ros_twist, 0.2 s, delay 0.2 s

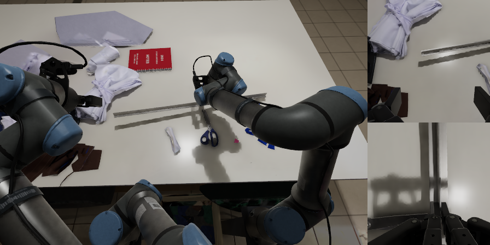R 618 -65 78, -4 30 -95, 98 18 1, 4. L 376 364 415, 47 -2 -88, -1 -100 1, 88. Camera -4 41 949, 49 -1 -87, -3 -100 0

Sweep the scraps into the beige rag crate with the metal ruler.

right_twist: {linear: {x: 0.001, y: 0.003, z: -0.059}, angular: {x: 0.00, y: 0.00, z: 0.00}}
right_gripper: {position: 0.000}
left_twist: {linear: {x: 0.000, y: 0.000, z: 0.000}, angular: {x: 0.00, y: 0.00, z: 0.00}}
left_gripper: {position: 0.088}
